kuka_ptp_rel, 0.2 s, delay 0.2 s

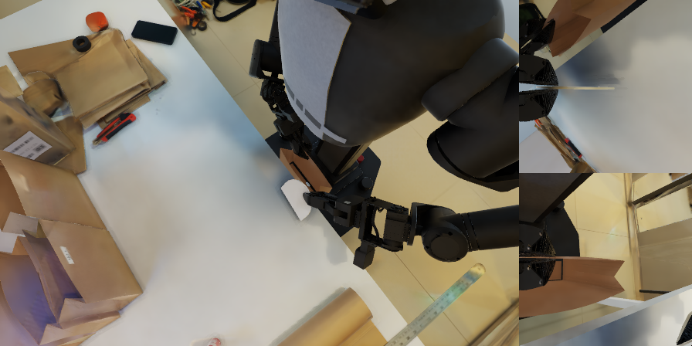R joints 42 -30 27 -108 29 -3 43, 0 -10 -40, -7 74 -67, 99 0 -10, 1. L joints 61 43 1 -126 138 23 22, 116 108 77, 29 -73 -62, 82 -14 55, 3. Camera 340 194 875, -18 -26 -95, -82 58 0

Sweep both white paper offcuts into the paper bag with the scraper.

R: PTP_REL {A1 1.49, A2 -1.31, A3 -1.43, A4 -2.18, A5 -0.88, A6 0.31, A7 0.52}
R: GRIP(0.0)
L: PTP_REL {A1 0.11, A2 -2.48, A3 -0.12, A4 1.88, A5 -3.69, A6 0.32, A7 -5.65}
L: GRIP(0.0)
